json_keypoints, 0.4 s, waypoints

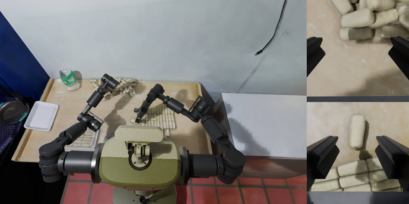R 417 69 82, 6 31 -95, 98 -20 -1, 49. L 623 346 81, 26 22 -94, 66 -75 0, 77. Camera -168 -37 1218, 54 -1 -84, 2 -100 2
{"right": {"points": [410.2, 32.0, 196.4, 383.5, 75.9, 82.6, 450.8, 62.1, 82.2]}, "left": {"points": [591.7, 319.2, 194.2, 654.5, 309.4, 81.4, 590.8, 382.4, 81.3]}}

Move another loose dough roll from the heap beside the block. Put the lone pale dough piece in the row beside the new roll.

{"right": {"points": [412.5, 48.0, 163.7, 388.2, 94.4, 50.2, 455.8, 76.0, 49.9]}, "left": {"points": [588.3, 315.4, 133.9, 651.6, 307.4, 21.1, 585.0, 378.7, 20.9]}}
